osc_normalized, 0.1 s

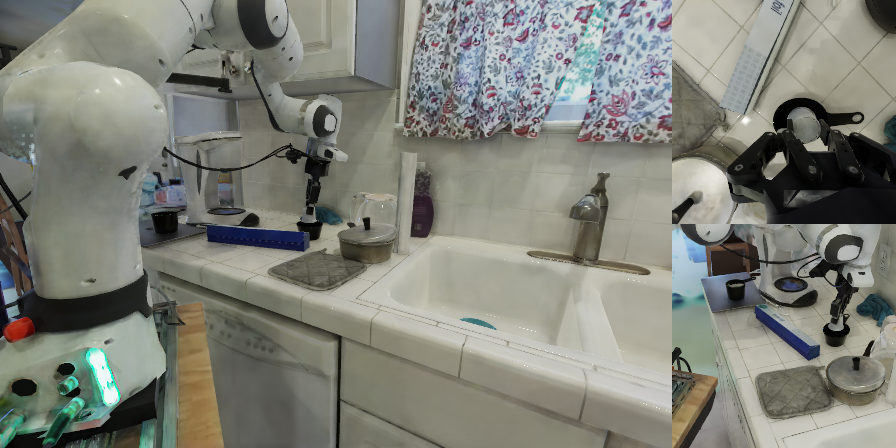R 508 -476 95, 6 17 -98, 97 -25 1, 41. Camera -483 -111 306, 88 -41 -24, -42 -91 2

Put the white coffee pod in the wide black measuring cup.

[0.000, 0.000, 0.000, 0.000, 0.000, 0.000, 0.97]
